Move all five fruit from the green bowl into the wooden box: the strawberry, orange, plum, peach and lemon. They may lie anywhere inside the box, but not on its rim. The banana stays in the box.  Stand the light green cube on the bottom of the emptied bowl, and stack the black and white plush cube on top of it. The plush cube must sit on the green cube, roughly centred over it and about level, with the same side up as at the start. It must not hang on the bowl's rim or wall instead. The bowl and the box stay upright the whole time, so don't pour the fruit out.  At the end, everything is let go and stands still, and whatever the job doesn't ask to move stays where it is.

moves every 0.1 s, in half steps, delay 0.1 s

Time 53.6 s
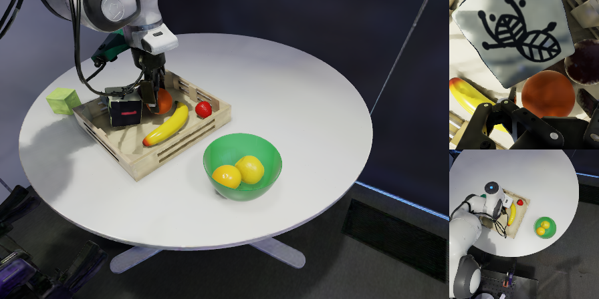C544 R454605398500600501501499600088e401467321

R500494496
R500496494
R500496494
R498496494
R498496494
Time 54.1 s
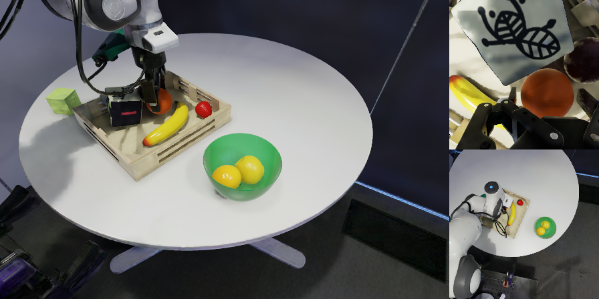C544 R454605398500600501500499600088e401467321

R497496497
R497496497
R497496499
hold
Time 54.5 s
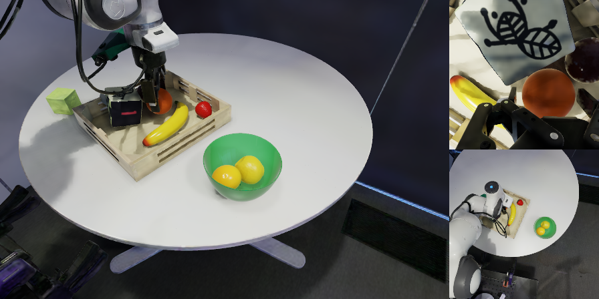C544 R454604398499600500501500600088e401467321

hold
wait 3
R498478494
R495454491
R492422484
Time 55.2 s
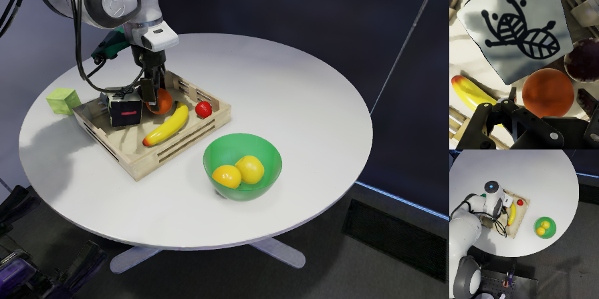C544 R454603398499600500501500600088e401465319

R487398477
R500374449500496504500
R514360424498492511500
R550388395498486518478
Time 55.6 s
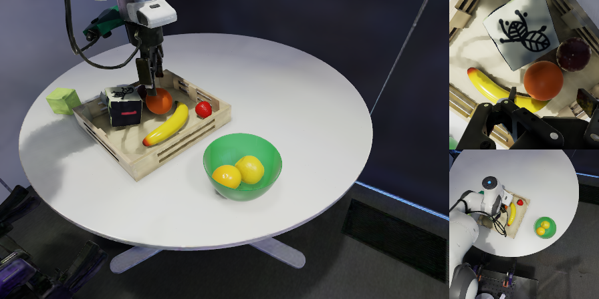C544 R455587395498600499501501600088e401457313

R583420374499478526478
R604464356499474530481
R605494353500474534492
R596510359503474537500
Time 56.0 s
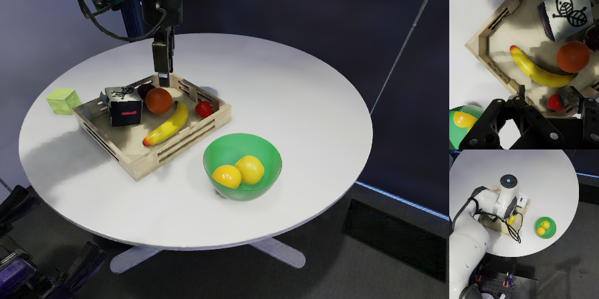C544 R471576373486599494492505600066e406450303

R590512372505474536500
R591514380506472538500
R596516387505472536500
R601532393507474536500
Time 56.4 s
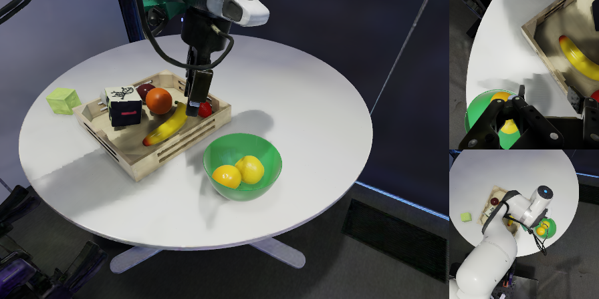C544 R485574348470595489480505598066e418453297

R605546398506474534500
R587564431507480523500
R569576461508486514500
R538574492505488507500
